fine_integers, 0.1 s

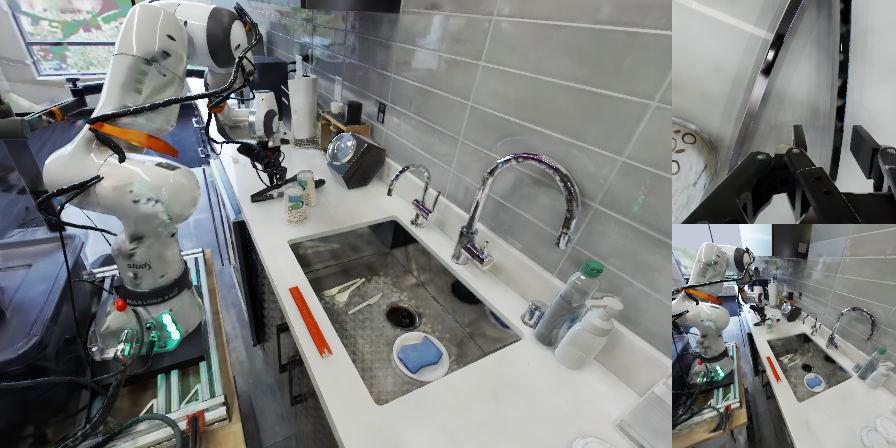R 372 539 207, 8 4 -100, -40 92 0, 40. Camera 127 -585 811, 34 75 -57, 92 -38 5
37172,53921,20682,-6224,29882,339,4019

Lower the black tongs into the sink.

37808,55028,19444,-6237,29773,360,3955
